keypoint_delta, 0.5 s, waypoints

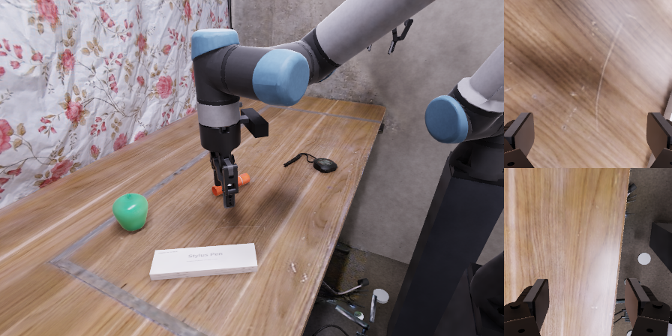R 402 140 1010, -8 100 4, 92 9 -39, 52. L -58 349 516, 0 100 0, 32 0 -95, 75. Camera 436, 0 49 87, 100 0 0

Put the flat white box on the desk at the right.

R544481547522508503519494476 L505538393479502492518500512
